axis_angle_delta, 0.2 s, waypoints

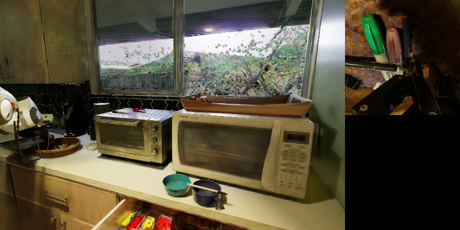R 618 628 48, 41 19 -89, -15 98 14, 17. Camera 33 -602 438, 86 48 -18, 48 -87 -1

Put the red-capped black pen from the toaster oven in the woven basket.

position: -2.3 -1.5 5.3; rotation: -0.85 0.51 -0.14 1.0; gripper: 2.1
